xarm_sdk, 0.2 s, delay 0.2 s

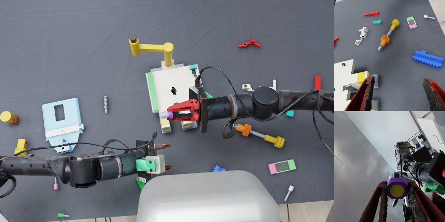R 345 11 339, -4 100 4, -61 1 -79, 20. L 256 38 229, 11 -86 -50, -96 3 -27, 55. Camera 169 47 1035, 26 -3 -97, -10 -99 0
right.set_servo_cartesian([345.1, 10.7, 339.2, -87.2, 37.5, 3.9])
right.set_gripper_position(170)
left.set_servo_cartesian([256.1, 38.4, 229.4, -151.4, -55.4, -115.9])
left.set_gripper_position(470)

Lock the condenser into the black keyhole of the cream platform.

right.set_servo_cartesian([332.2, 37.9, 325.2, -91.0, -6.6, 15.6])
right.set_gripper_position(0)
left.set_servo_cartesian([256.0, 38.3, 229.4, -151.4, -55.4, -116.0])
left.set_gripper_position(473)
